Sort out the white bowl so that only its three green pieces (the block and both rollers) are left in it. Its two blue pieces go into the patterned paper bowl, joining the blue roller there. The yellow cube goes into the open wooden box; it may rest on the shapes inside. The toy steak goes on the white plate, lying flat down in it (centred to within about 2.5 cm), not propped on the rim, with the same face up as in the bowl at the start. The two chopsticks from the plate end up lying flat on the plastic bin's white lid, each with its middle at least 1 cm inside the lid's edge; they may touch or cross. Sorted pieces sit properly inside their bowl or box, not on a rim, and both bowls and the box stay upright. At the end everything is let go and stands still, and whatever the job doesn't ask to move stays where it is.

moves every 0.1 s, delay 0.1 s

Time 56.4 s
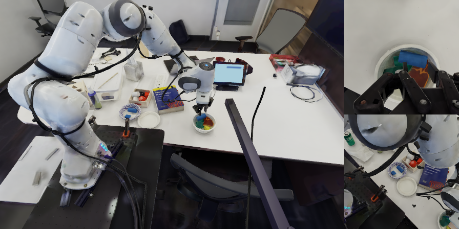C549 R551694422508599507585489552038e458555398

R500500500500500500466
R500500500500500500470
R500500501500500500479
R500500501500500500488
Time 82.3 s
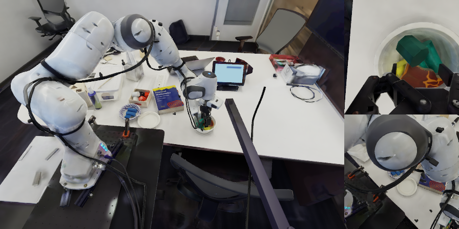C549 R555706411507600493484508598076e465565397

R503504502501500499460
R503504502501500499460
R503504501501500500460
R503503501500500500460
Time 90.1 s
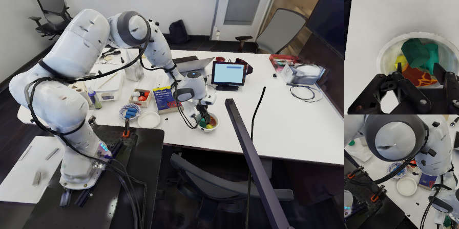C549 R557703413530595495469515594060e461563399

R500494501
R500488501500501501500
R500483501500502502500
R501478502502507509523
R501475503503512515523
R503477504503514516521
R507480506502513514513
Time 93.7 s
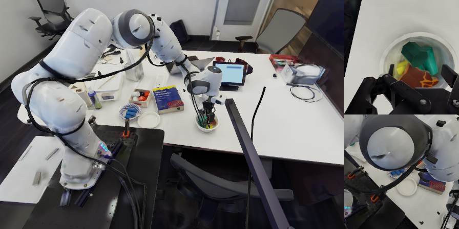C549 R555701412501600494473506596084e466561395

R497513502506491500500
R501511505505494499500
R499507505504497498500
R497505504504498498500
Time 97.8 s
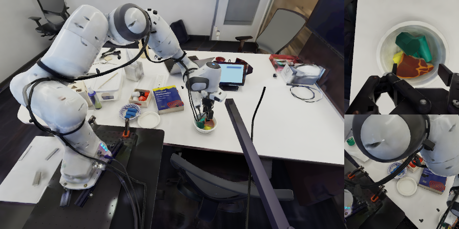C549 R556695414504600495487506599075e463558396

R502517496
R504515498501498498500
R506514499501498497500
R506512500501497497500
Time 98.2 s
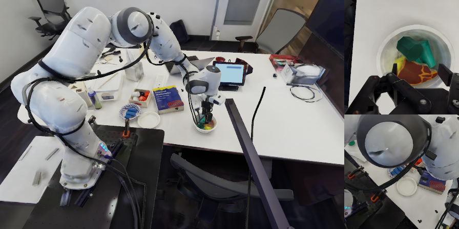C549 R555699412503600495487506599075e465560395

R506512501501497497500
R506512501501497498500
R506510501501498498500
R506507501501498498500
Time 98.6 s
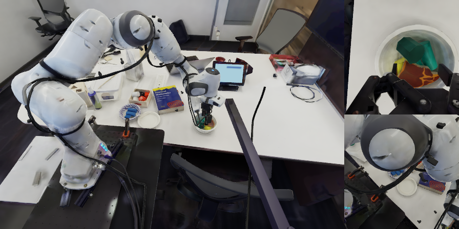C549 R555702412503600495487506599075e466562395

R506505501501498497500
R505503501501498498500
R505503501501498498500
R504502501501498498500
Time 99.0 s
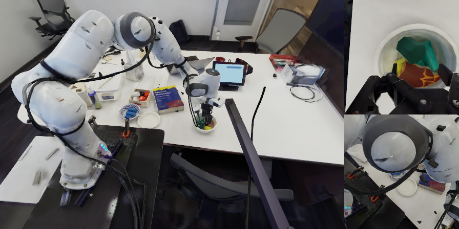C549 R556703412503600494486506599075e466563395

R504502501501498498500
R503502500
hold
hold
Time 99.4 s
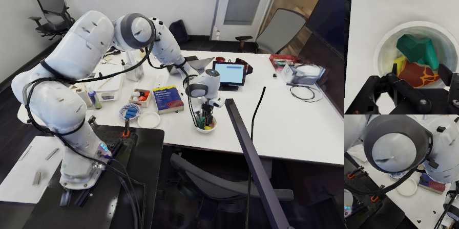C549 R557704412504600495485505599075e466563396

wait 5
R499502500
R499504500
R499507500
R500509500
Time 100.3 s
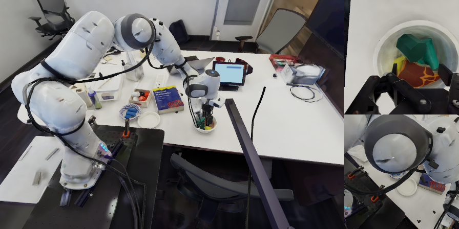C549 R557704412505600496485505599075e466564396

R500509500
R501508500
R501507501
R501505501
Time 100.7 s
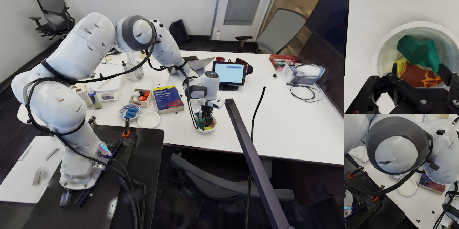C549 R556706412505600495485506599075e466565396

R501503501
R501502501501501500482
R501501501501501500482
R501501501501500500484
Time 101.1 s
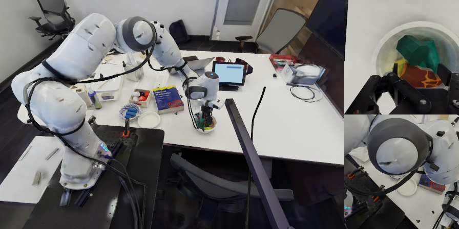C549 R557707412505600495485506599068e466566396

R501501501501500500494
hold
hold
hold
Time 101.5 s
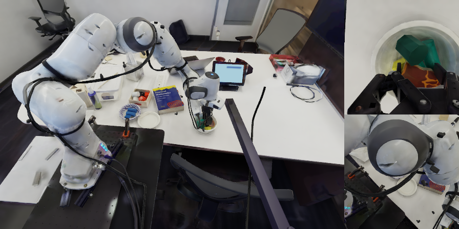C549 R557707412505600496485505599061e467566396

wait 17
R497497499
R495493498
R495485498
R494479498
R496467499
R497456500
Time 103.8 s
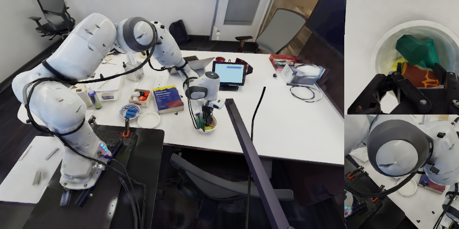C549 R557706413505600496484504599061e467565396

R494453500499502501490
R489454499499503502490
R485465497498503503490
R484476494497503503490
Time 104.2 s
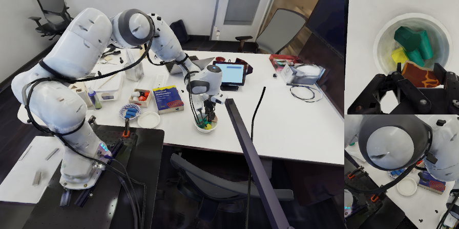C549 R560698415508600499485503599061e465561395

R485485492497503503490
R486489491496503503490
R487490491496503503490
R488489492497503503490
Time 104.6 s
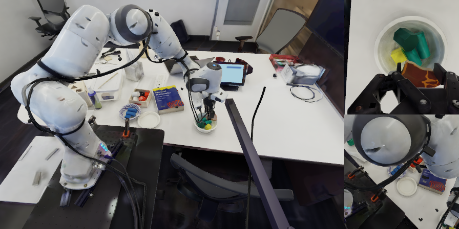C549 R559694415507600499485502599061e464557395

R490489495497502502490
R493491497
R496494498
R498498499
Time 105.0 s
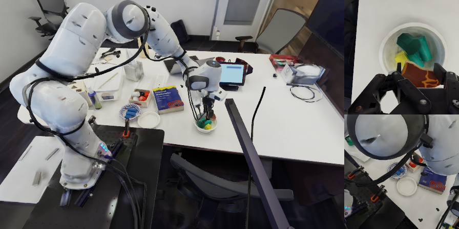C549 R556692413505600496487505599061e462555395

hold
R502503500
R502503500
R503502501
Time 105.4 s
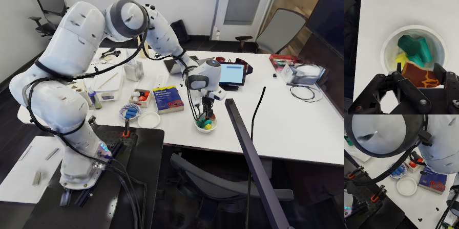C549 R555691413505600495488505599061e461554395

R503502501
R503502501
R503502501
R503502501
R503502501
R499502502501501500490
R495502502
R485501504501504500490
R475501505501507500490
R462499507501510500490
R452496509501512499490
R447492510502513498490
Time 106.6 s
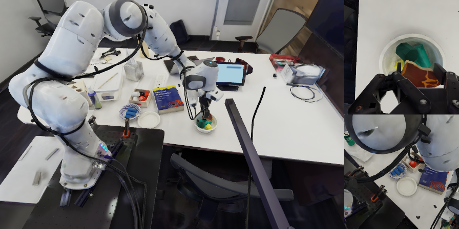C549 R550693414503600494493506600061e459554397

R444489508502514498490
R446488505502514498490
R446488503502514499490
R447488502502514499490
